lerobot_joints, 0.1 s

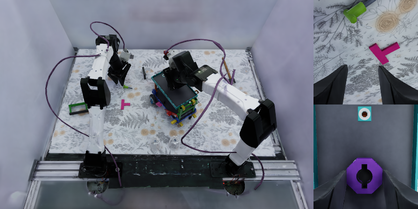R joints 38 96 86 -35 3 4, 359 -33 195, 60 38 -71, 54 -84 0, 42. L joints -6 145 148 -93 12 23, 442 240 92, -2 -21 -98, -48 -86 20, 36. Camera -194 36 937, 50 1 -86, 0 -100 -1
{"right_j1.pos": 38.3, "right_j2.pos": 96.0, "right_j3.pos": 86.5, "right_j4.pos": -35.1, "right_j5.pos": 3.5, "right_j6.pos": 4.3, "right_grip.pos": 46, "left_j1.pos": -5.8, "left_j2.pos": 145.3, "left_j3.pos": 148.5, "left_j4.pos": -93.4, "left_j5.pos": 12.3, "left_j6.pos": 23.0, "left_grip.pos": 39}

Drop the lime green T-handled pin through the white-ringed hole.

{"right_j1.pos": 38.3, "right_j2.pos": 96.0, "right_j3.pos": 86.5, "right_j4.pos": -35.1, "right_j5.pos": 3.5, "right_j6.pos": 4.3, "right_grip.pos": 0, "left_j1.pos": -7.0, "left_j2.pos": 144.8, "left_j3.pos": 147.0, "left_j4.pos": -92.0, "left_j5.pos": 8.5, "left_j6.pos": 6.0, "left_grip.pos": 40}
